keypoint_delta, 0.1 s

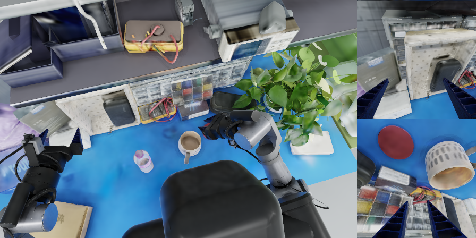R 103 879 349, -41 84 35, -63 2 -78, 37. L -386 705 259, -2 27 96, 100 -3 3, 103. Camera 1021, 0 92 39, 100 0 0

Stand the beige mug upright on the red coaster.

R497506491504504499501504489
